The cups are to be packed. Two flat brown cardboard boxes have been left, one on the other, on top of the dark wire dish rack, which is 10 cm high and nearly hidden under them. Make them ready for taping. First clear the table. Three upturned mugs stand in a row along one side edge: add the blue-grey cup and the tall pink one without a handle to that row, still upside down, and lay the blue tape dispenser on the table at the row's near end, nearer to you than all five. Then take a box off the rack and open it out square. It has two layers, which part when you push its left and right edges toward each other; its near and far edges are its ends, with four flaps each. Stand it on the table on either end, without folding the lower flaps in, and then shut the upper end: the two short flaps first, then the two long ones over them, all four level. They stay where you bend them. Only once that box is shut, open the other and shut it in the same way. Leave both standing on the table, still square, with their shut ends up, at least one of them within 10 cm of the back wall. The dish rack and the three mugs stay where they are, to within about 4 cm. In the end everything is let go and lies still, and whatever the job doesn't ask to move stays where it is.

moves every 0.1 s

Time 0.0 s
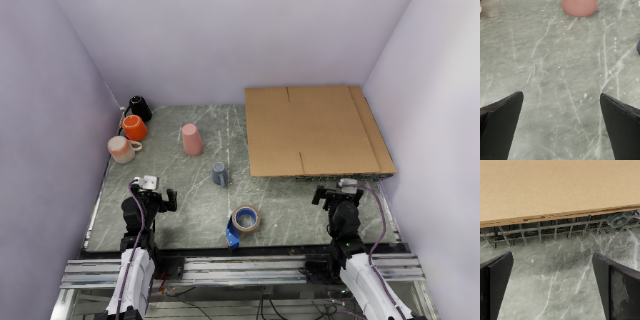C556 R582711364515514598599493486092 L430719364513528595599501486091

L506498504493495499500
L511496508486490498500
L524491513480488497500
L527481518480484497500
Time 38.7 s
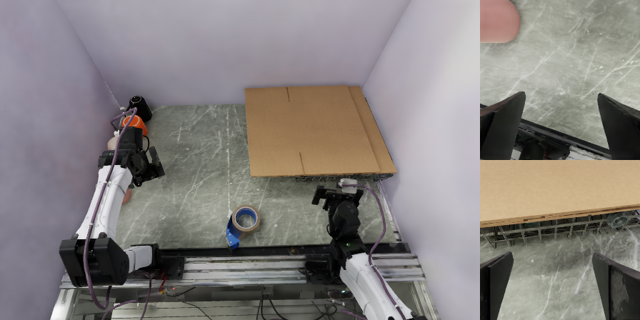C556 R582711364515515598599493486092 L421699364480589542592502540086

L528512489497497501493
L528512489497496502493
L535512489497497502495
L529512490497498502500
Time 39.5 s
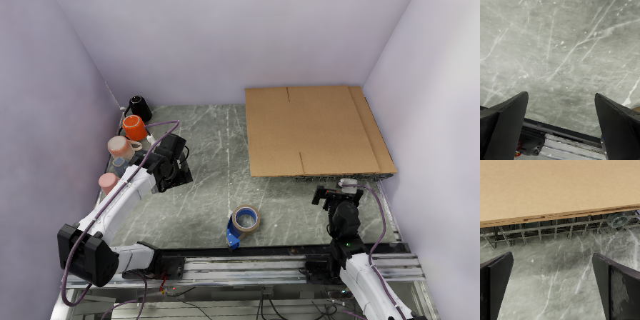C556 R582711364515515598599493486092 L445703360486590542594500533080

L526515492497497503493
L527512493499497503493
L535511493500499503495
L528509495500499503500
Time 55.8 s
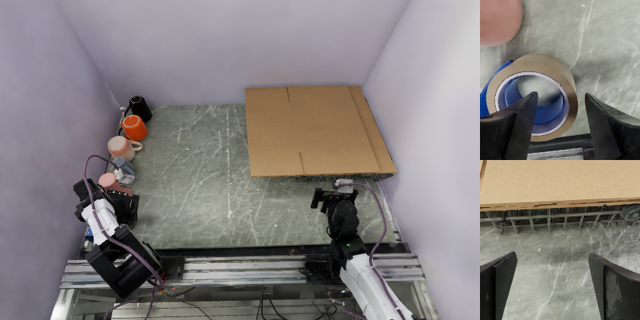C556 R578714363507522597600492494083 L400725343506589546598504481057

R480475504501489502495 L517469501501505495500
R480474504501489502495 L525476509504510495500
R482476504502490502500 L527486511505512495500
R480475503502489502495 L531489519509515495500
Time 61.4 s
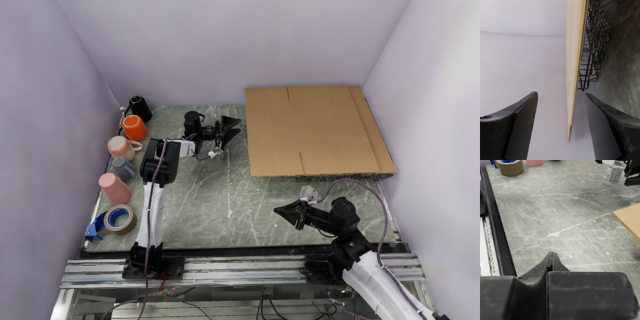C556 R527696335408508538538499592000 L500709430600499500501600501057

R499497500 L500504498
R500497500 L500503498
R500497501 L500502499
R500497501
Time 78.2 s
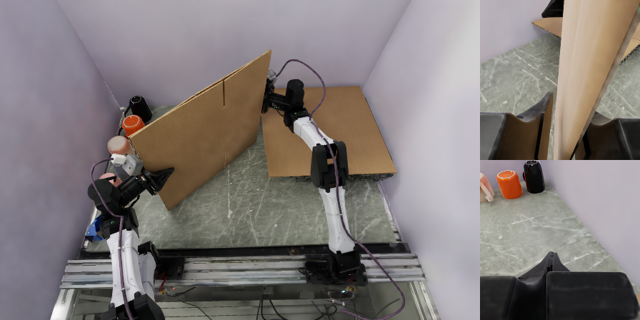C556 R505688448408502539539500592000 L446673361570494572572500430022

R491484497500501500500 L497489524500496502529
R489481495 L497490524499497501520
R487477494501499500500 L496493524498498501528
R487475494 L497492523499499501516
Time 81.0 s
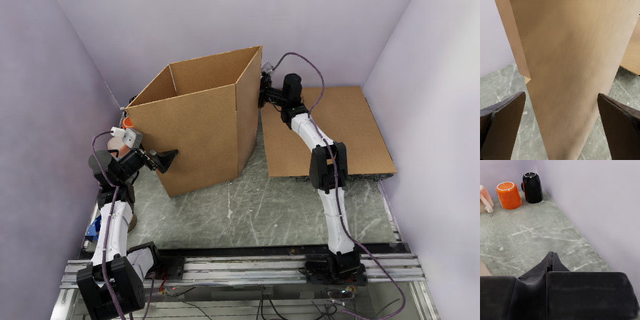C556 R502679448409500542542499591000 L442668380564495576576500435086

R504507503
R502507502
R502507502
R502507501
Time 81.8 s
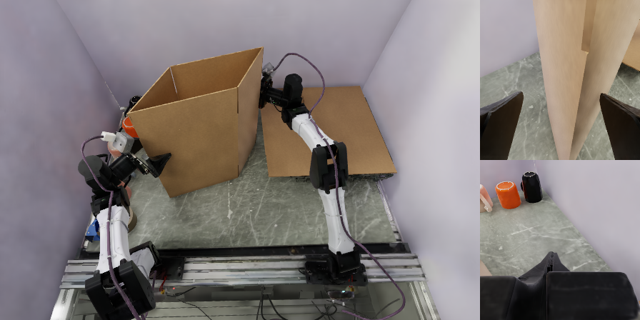C556 R503680448409500542542499591000 L436666374562495578579502438090

R504513502499495499500 L475522463499495499485
R502518502500494499500 L475527466498493499488
R500520503499495499500 L484522475498495499500
R498529503499494499500 L483524484499491499475
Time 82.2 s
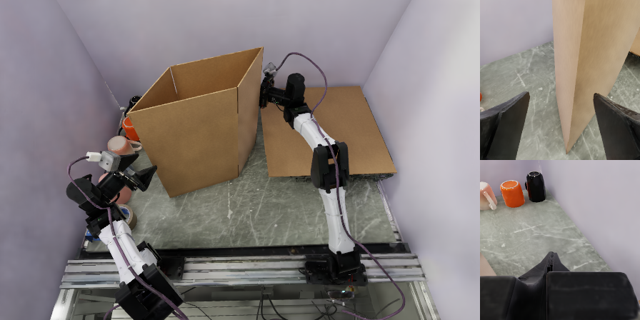C556 R504680448408500538538498592000 L427671365554495584584502446073

R497535502499493499500 L480528490500486499476
R497537502499492499500 L473537501500481499460
R497539502499491499500 L467537511500477499471
R498533502499493499500 L473525514501482500478
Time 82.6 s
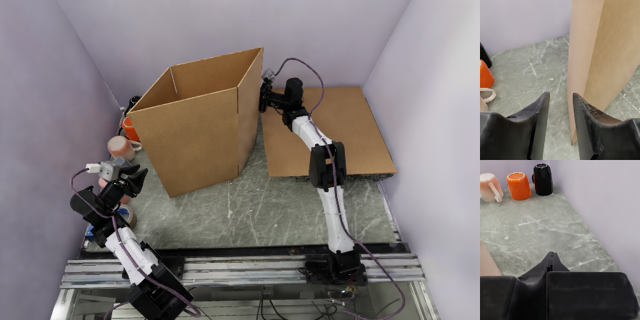C556 R503688447405500532532499595000 L421679364542495591591501458027

R497528502500494500500 L483521526501481501471
R496524501500495500500 L493517535502479502475
R495522502500495500500 L499515539503478503485
R493523501499496500500 L496513542503475502500
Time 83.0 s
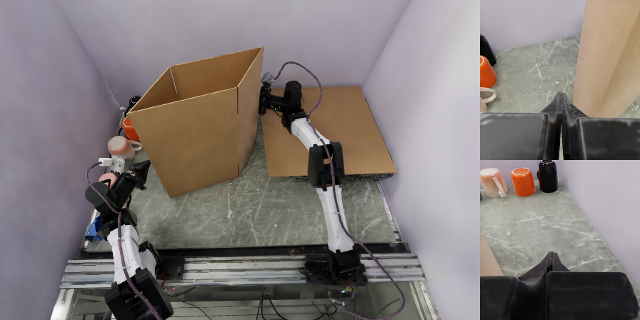C556 R503691447404500528528498596000 L425684374534496594594499466000

R491522501499497499500 L489509544504472502500
R491519500 L487503540505474502500
R493511492499497500500 L493498531506483503500
R493506484500496500500 L496491522507490503500
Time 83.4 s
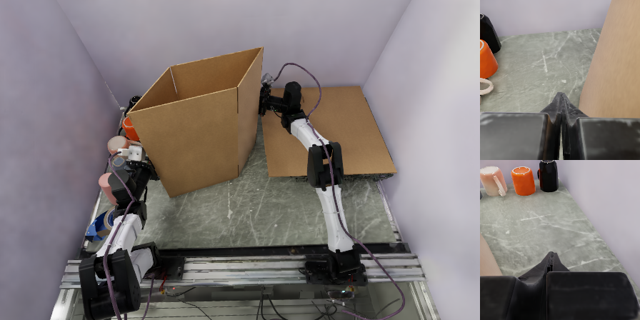C556 R502693446404500528528498596000 L427692385521503598598496479000

R495504473499495499500 L498481516510498503500
R497492465500494500500 L501480514510504503500
R497475459504493501500 L500482513510507503500
R497468455506492501500 L500484512509508503500
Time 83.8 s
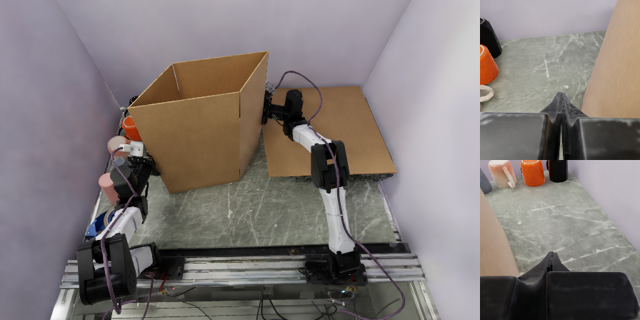C556 R504696438403502526526502597000 L428693390522502597597497478000

R495472453505493501500 L502485511509510503500
R494478452504494501500 L504486511509511503500
R493484453502498501500 L506487511508511502500
R491487455501502500500 L508489511508510502500
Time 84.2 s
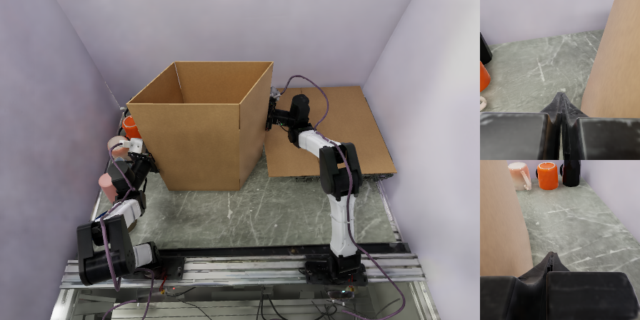C556 R506691424403501524524500597000 L428694394531501595595496469000

R488489458501505500500 L510489509507510502500
R487489464501508500500 L510489508507509502500
R489490475502507501500 L508488505507507502500
R491493482501507500500 L508488504507506502500
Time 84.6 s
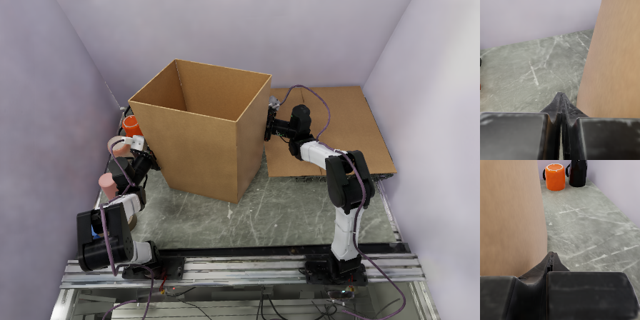C556 R505687412404501529529499596000 L430694396537501593593497463000

R492496487501507500500 L509489503506506501500
R493500487499506500500 L509489503506506501500
R491500486499504500500 L509489503506505501500
R491500490 L508489501506504501500
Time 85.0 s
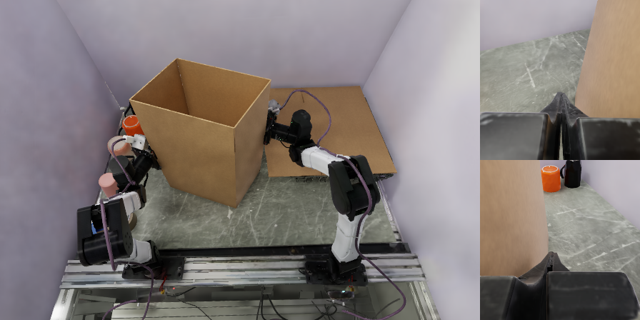C556 R505686408406501535535499594000 L431695397541500591591497459000

R491501491499503500500 L508489501506504501500
R491501491 L508489501506504501500
R491501489499503500500 L509489501506504501500
R490501488499503500500 L509489501506505501500
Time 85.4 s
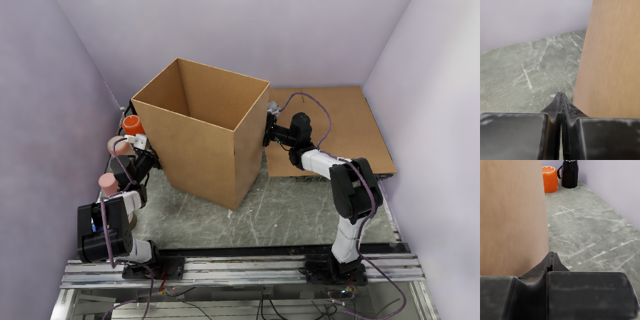C556 R504686406408501538538499592000 L433695398543500590590497457000

R490501489 L508489501506504501500
R491501493 L506489501506503501500
R492501496 L505489500506502501500
R493503498 L504489500506502501500
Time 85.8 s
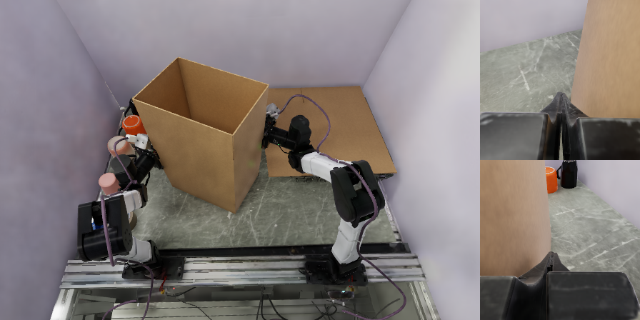C556 R504685405408500540540499592000 L434695398544500590590497456000

R494503498 L503489500505502501500
R494503498 L503489500505502501500
R493502498 L502489500505501501500
R494503498 L502490500505501501500
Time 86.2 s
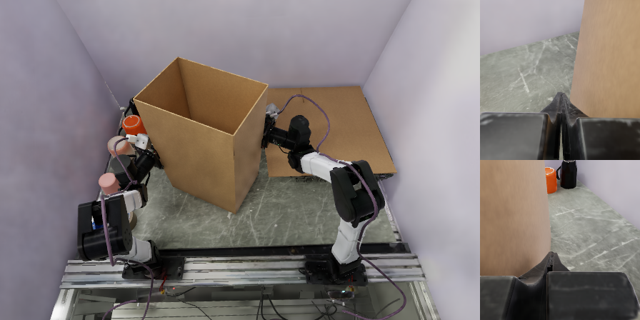C556 R503685405408500540540499592000 L434694398545498589589498455000

R495503497 L501492500504501501500
R497503498 L500495500
R499503499
R500503500
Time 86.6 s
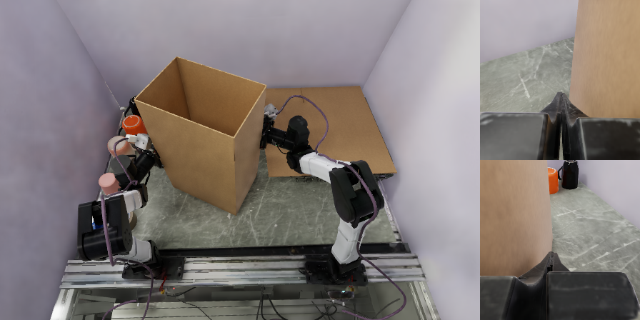C556 R502685404408500540540498592000 L435692398546496588589500454000

R500503500
R500503500
R500503500
R500503500
R500503500
R500502500
R500502500
R500502500
R514500495498499499500 L489497496496503499514
R528498490497498499500 L479493493494506498506
R531497489497498499500 L479492492493507498505
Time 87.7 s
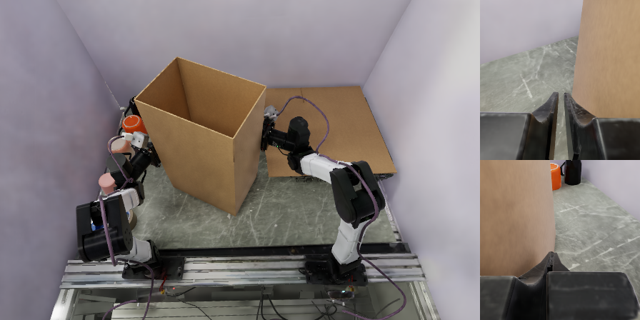C556 R504687402408503539539502592000 L430690398548496588588500452007

R536485489498499499500 L485483496493509497508
R536475490500501499500 L497477500492513496514
R535473487499501498500 L500472505492514496511
R537466481499503498500 L499462509492514496516
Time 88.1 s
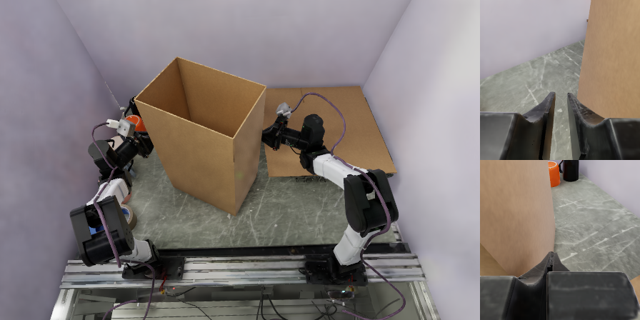C556 R513683400408504540540503592000 L427680400555496584584502445017

R537462476498504497500 L499459513491514496515
R530458467498505496500 L504457516489515496526
R523456461498505496500 L505458518487515496516
R512458458498505496500 L508462518485515495526
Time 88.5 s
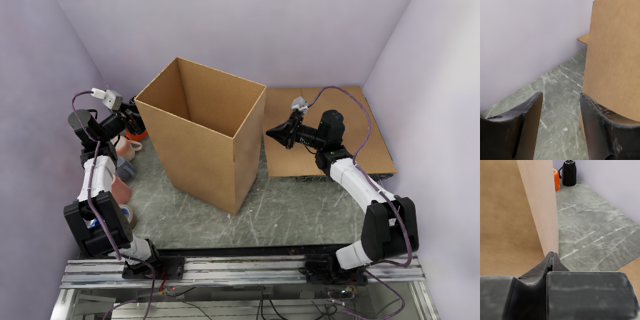C556 R522666390410505543543503590000 L425655407566495575575506434048

R505462459498506496500 L509463518485515495516
R497465460497506496500 L512464517485515495526
R490463460498505496500 L515464517485516495516
R488455461502505497500 L516461518487515496527
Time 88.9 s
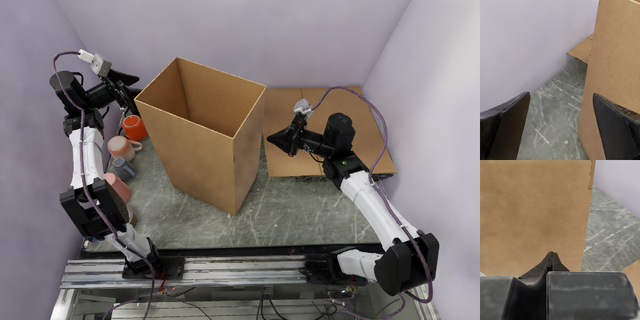C556 R519655375411508545545505589000 L426635414576496565565505424078

R488448461505506498500 L515458520489514497517
R480460480505504498500 L518477511489509497512
R472473499505502499500 L522496502489504497500
R477489514503503499500 L520515496487501496500
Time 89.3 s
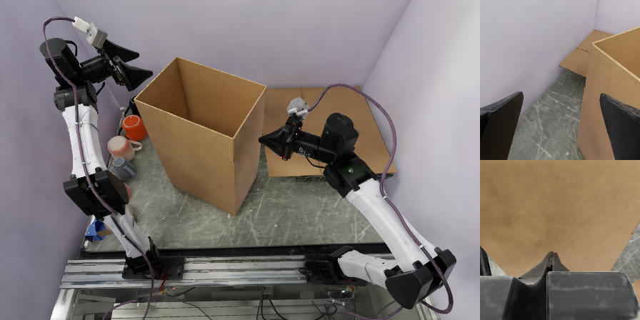C556 R513642364410505543544501590000 L430621418581497558558506419091

R487500519501504498500 L523518492486500496500
R497495515503504499500 L525517488485498497500
R502486509506504501500 L530520482482497498500
R502483506506502501500 L535522479481497500500
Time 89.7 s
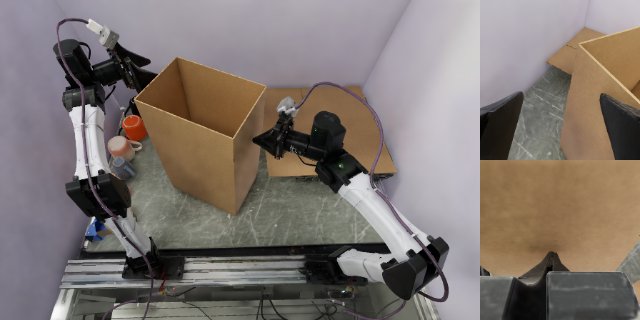C556 R509647368411510545545503589000 L439625416582501557557495418091

R502483506506502501500 L534530479481497501500
R502483505506501501500 L531539481480497501500
R503474503503501500500 L526548483478497501500
R504469501499501498500 L521551486479497501500
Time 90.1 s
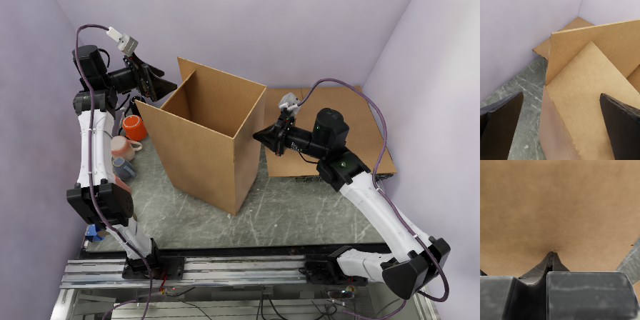C556 R509640368411507545546501589000 L448631411581509557558483420091

R505462501498501498500 L513547489482498502500
R506463501498502498500 L508542491486498503500
R505478501497502497500 L505533493489499503500
R499493506496502496500 L503528493492499503500
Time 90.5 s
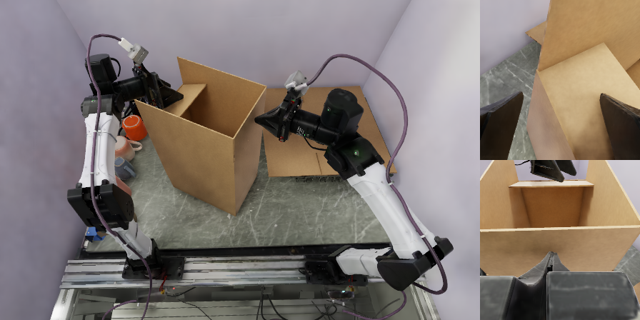C556 R509625368411504546546498589000 L450640410581516557559476423091

R495503510495502495500 L503523493493499503500
R483512517494502493500 L506519490494500502482
R472516519494502491500 L509514486495500502482
R466522517494501490500 L509513486495500501486
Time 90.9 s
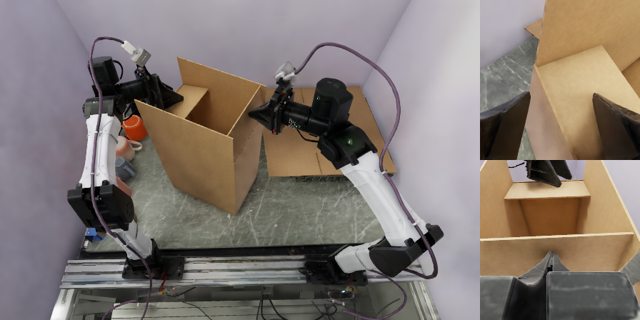C556 R504625372412509547547499588000 L451642409580518557559475424074

R467527516494500490500 L506511489496500501500
R480525511495501492500 L504511492496500501500
R487525508496501493500 L503512494496500501500
R491524505496501494500 L503512494496500501500
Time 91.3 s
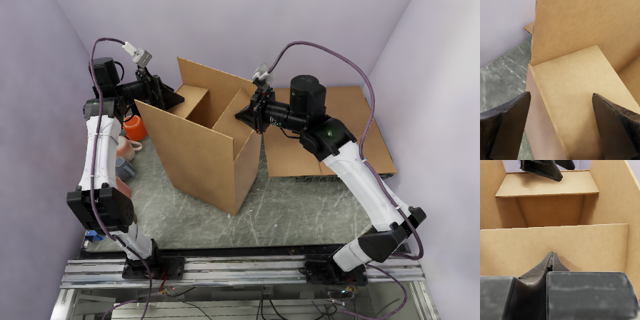C556 R496630375413517546547499588000 L452642408580518557560475424074

R491523505496500494500 L503512494496500501500
R491524505496499494500 L503510495496500501500
R492525504496499494500 L502507495497500501500
R495522502496500495500 L501504497
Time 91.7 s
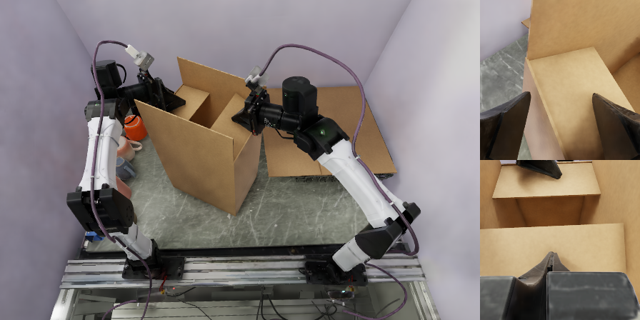C556 R494634377414521546547499588000 L453644407580520556560473425074

R497520500497500496500 L500503498
R497521500497500496500
R497523500496499496500
R497525500496499495500
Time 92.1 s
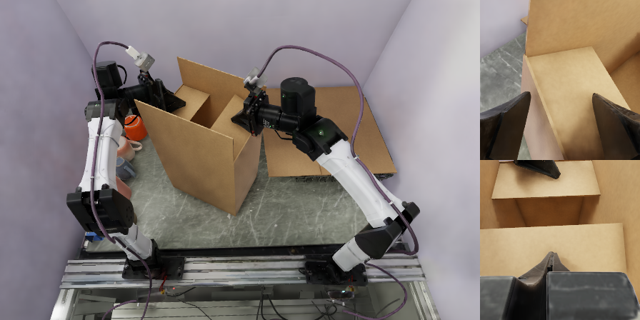C556 R494635377414522546547498588000 L453645406580521556560473425074

R497526500496499495500
R497525500496499495500
R498524500496499496500
R498522500496499496500
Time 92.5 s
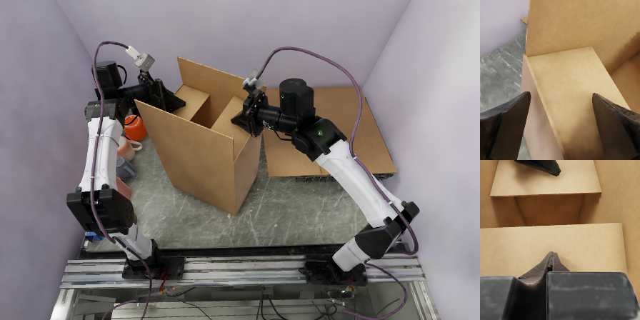C556 R493637377414523546547498588000 L453645406580521556560473425074

R498521500496499496500
R498520500496499497500
R498519500496499497500
R498518500496499497500
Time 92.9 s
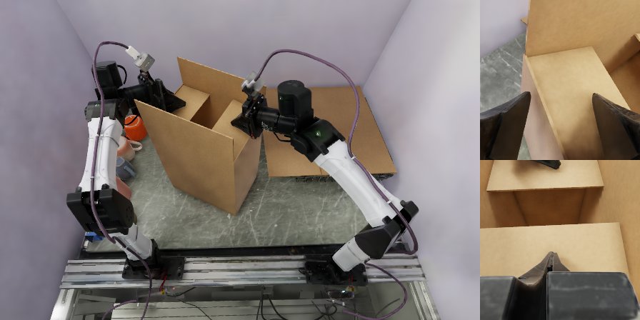C556 R493640377415525546547499588000 L453645406580521556560473425074

R499511500498500498500
R499506500
R500504499
R500502499
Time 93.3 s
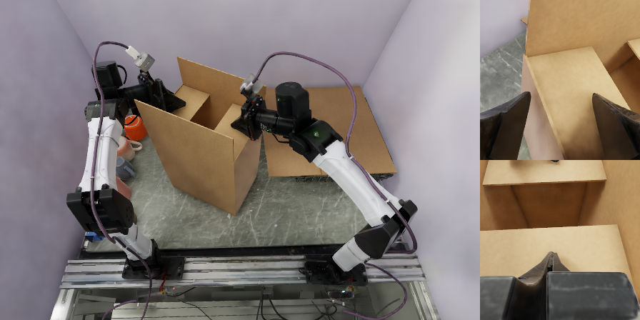C556 R493642377415527545547499588000 L453645406580521556560473425074

hold
hold
R499489499501500503500 L501478500503499494500
R499477499502500506500 L502456500506498489500
R499466499504499509500 L490444505508498487500
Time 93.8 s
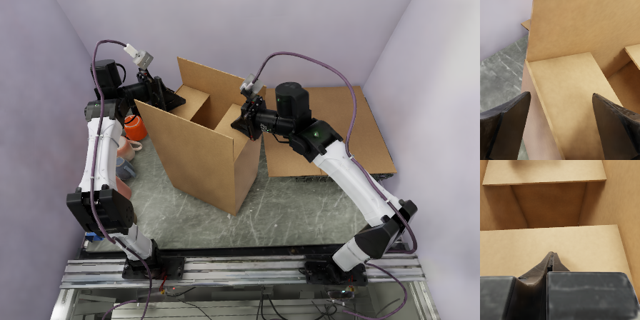C556 R493642377415527545547499588000 L453641407580517558560471425074

R500456498505499511500 L478437508510498488500
R505450495506498512500 L466451510510498493489
R510448492507498512500 L456470514508496497489
R515451489506498511500 L455495517503496499492
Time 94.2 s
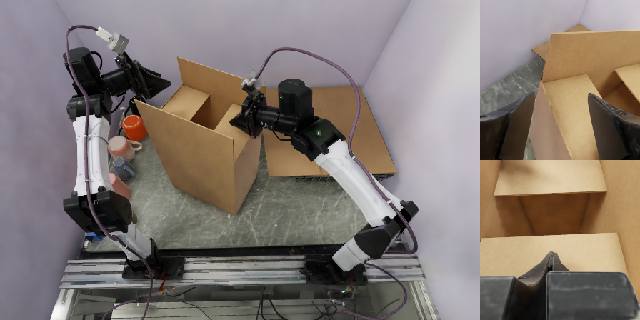C556 R492637376413523544545501589000 L443627408577506563562477425064

R523452487506497510514 L457508506500496500488
R530450486507497511506 L459509494500496501488
R534450483507496510505 L461506480502495503491
R535456483507495510500 L468505467502496503489
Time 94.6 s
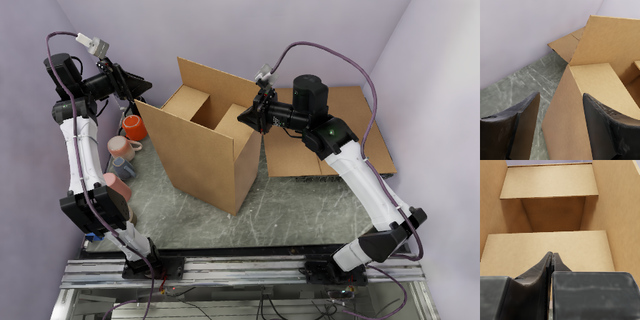C556 R499631375412518543544501590003 L429631408572507569568476431051

R534465484506494508500 L475502458503496503490
R533474487504493507505 L480499453504496503492
R523481489503494505505 L488498465503498502500
R521485492503494505506 L491500466502498502490
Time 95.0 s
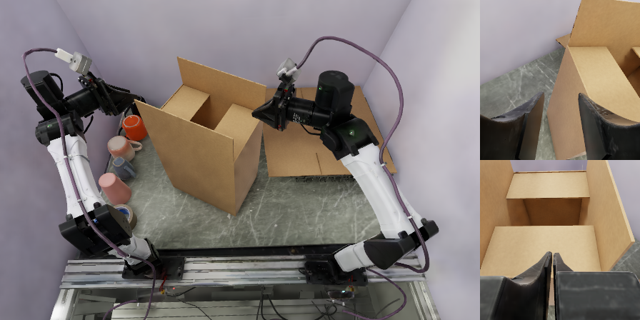C556 R508626374410513541541501591005 L423630395567507574574482435041

R522485494503494505500 L492505466501498501490
R528484496504494505500 L490511459499496501493
R532480503505495506505 L495509454500495501489
R529479505506494506505 L503505452501496502489
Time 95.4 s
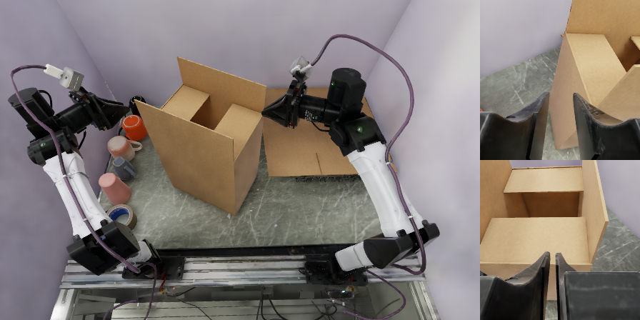C556 R516627376408512538539503592010 L420632383562507578578485440027

R525480506507493505500 L510506454501497501492
R521483512506493505505 L518508459500498501489
R519485518506493505500 L524511465499498501490
R517485520506494505500 L526512471498499501493
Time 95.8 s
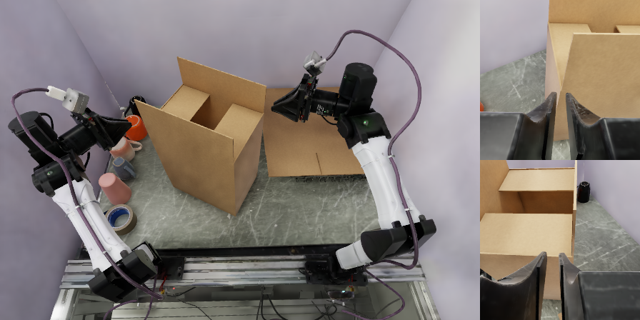C556 R522628382407509535535504593016 L427632369559507580581490442014

R515481522507495505500 L529512477498499501493
R512476521508494505500 L532512481498500501494
R510474520509495505500 L530513486497499501500
R507478522508495505508 L530513488497499500496
